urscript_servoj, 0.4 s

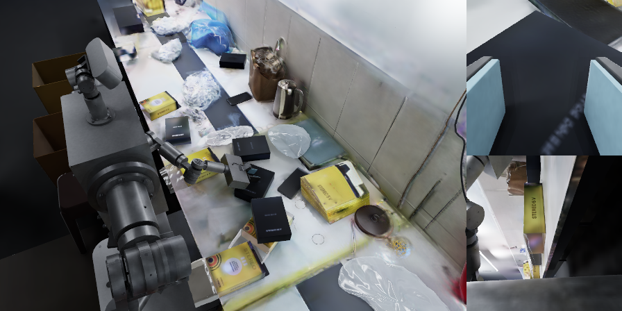R joints 78 -76 -6 48 -124 -76 53, 70 -107 28, 76 65 -7, -5 -5 -100, 81. L joints -94 -108 151 -63 63 53 -77, 492 47 69, 84 -17 -51, -20 -98 0, 40. Camera 57 -671 1106, 28 61 -74, 91 -42 -1
servoj([1.3644, -1.3210, -0.1003, 0.8421, -2.1563, -1.3345, 0.9254]) # right
rq_move(3) # right
servoj([-1.6372, -1.8832, 2.6433, -1.1056, 1.0995, 0.9307, -1.3491]) # left
rq_move(131) # left

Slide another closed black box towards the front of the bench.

rq_move(1) # right
servoj([-1.6165, -1.8934, 2.6536, -1.1541, 1.0620, 0.9749, -1.2863]) # left
rq_move(132) # left
